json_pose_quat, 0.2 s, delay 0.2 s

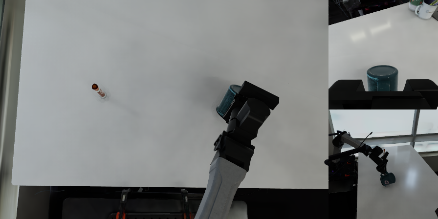R 459 -262 137, 66 -37 -66, -49 -87 0, 23. Camera 325 -28 915, 17 -1 -98, -3 -100 1
{"arm": {"position": [0.459, -0.262, 0.137], "rotation": [0.107, 0.880, -0.230, 0.401], "gripper": 0.023}}

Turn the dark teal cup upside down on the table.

{"arm": {"position": [0.470, -0.318, 0.149], "rotation": [0.179, 0.760, -0.229, 0.581], "gripper": 0.000}}
